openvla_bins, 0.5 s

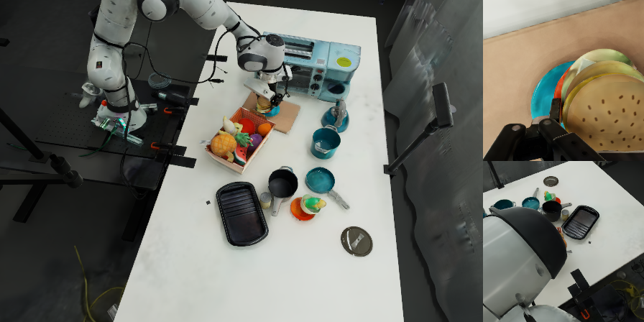R 109 -259 1425, -4 53 85, -77 -56 31, 72. Camera 1112, 1 -54 -84

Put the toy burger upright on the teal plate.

128 128 128 127 129 129 93
